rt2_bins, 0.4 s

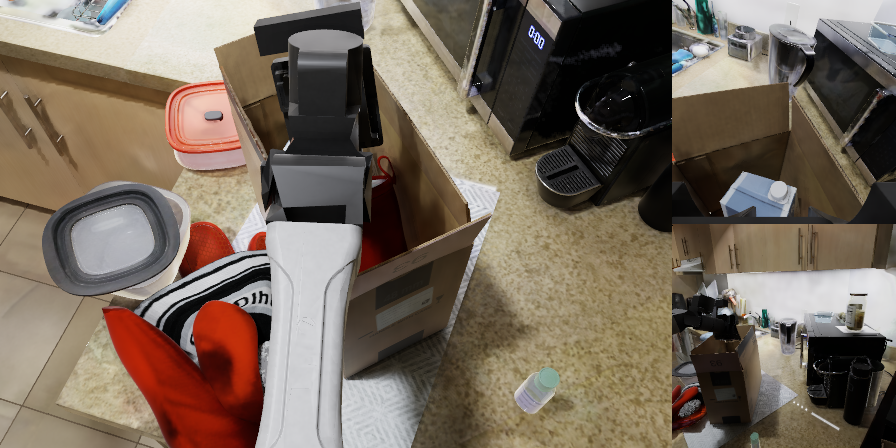R 561 121 301, 89 22 -41, 31 -94 16, 45. Camera 120 1 798, 52 14 -84, 27 -96 0

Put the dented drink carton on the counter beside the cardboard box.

0 133 130 119 124 129 128 99
